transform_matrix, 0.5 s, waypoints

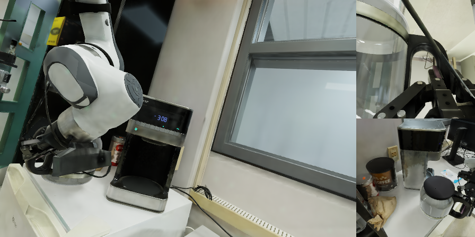R 539 210 120, -15 73 -66, -97 -23 -3, 14. Camera 361 -323 304, 82 58 2, 55 -79 28
matrix: 0.174 -0.974 -0.147 0.539 -0.640 -0.225 0.735 0.210 -0.749 -0.033 -0.662 0.120; gripper: 0.014

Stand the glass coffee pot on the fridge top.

matrix: 0.192 -0.971 -0.141 0.552 -0.618 -0.231 0.752 0.221 -0.763 -0.057 -0.644 0.101; gripper: 0.000
